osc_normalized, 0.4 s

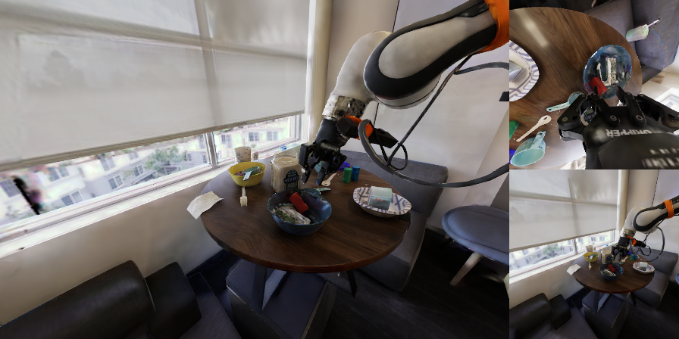R 581 146 128, 22 28 -94, 42 84 35, 48. Camera 372 550 348, 69 -62 -38, -69 -72 -7

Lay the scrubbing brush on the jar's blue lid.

[0.017, 0.170, -0.028, -0.098, -0.064, 0.105, -0.08]
